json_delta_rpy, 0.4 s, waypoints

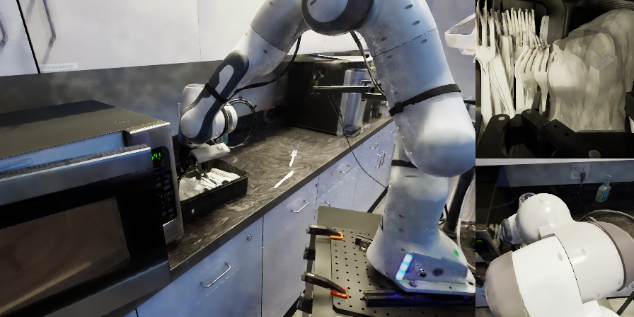R 631 -114 63, 18 2 -98, 44 89 9, 88. Camera 237 607 508, 26 -88 -39, -96 -28 -2

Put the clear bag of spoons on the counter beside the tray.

{"arm": {"position": {"x": 6.4, "y": 2.3, "z": -7.1}, "rotation": {"roll": 0.0, "pitch": -1.4, "yaw": 0.1}}}
